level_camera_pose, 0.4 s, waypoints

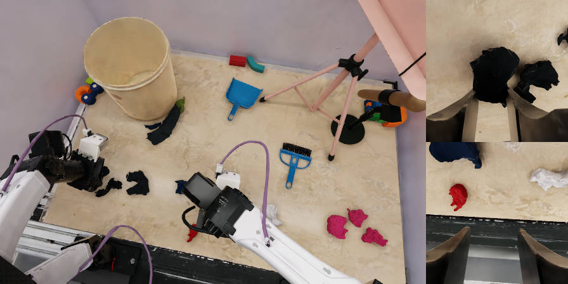R 4 667 -15, -6 100 1, 98 6 -20, 53. L -371 719 125, 12 96 25, 93 -2 -37, 30. Camera 755, 0 94 33, 100 0 0
R501667246494600501598506480053 L407680281512596525593498463030

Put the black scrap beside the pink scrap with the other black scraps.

R492670245500600499598500480052 L407683284513595530593499464029
